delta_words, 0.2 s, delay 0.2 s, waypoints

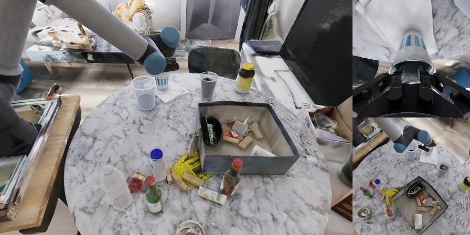R -78 501 907, -20 80 57, -95 0 -32, 31. Camera 623, 0 69 72, 100 0 0

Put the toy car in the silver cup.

R left 9 up 87 near 7 tipnear 5 tipright 2 open 40
